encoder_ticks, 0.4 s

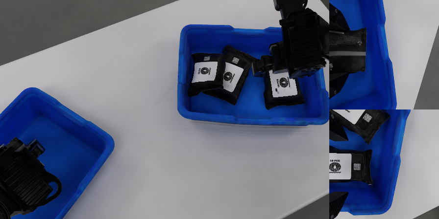R joints -44 -44 50 -74 -109 42 -65, 516 -363 65, 25 -29 -92, -35 -92 19, 89. L joints -33 30 -38 -83 92 36 64, 554 240 63, 48 18 -86, 35 -94 0, 73. Camera 214 66 810, 39 -18 -90, -42 -91 0
1548,1545,2615,1208,809,2528,1308,89,1678,2391,1614,1105,3091,2457,2774,73

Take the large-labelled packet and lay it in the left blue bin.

1547,1553,2622,1227,828,2525,1326,88,1676,2387,1608,1124,3074,2455,2763,32
